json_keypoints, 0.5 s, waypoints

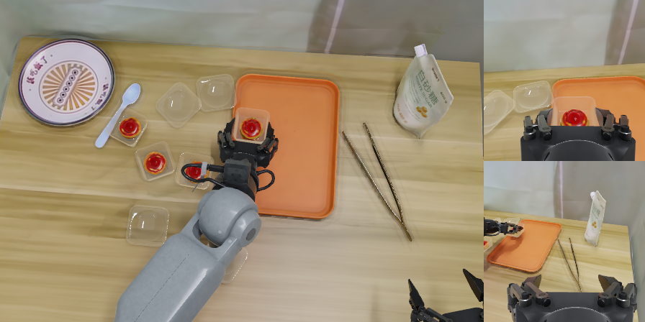R 293 -338 210, 77 21 -60, 25 -97 -2, 89. L 594 -32 52, 82 -8 -56, -9 -100 2, 68. Camera 154 -38 1223, 30 2 -96, 5 -100 0
{"right": {"points": [199.8, -363.2, 281.4, 279.3, -285.0, 210.9, 306.3, -391.0, 208.7]}, "left": {"points": [495.4, -22.7, 120.0, 590.1, -76.2, 52.9, 597.8, 11.2, 51.5]}}

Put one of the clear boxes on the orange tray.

{"left": {"points": [499.0, -39.3, 100.0, 595.2, -93.1, 30.8, 598.9, 7.6, 31.1]}}
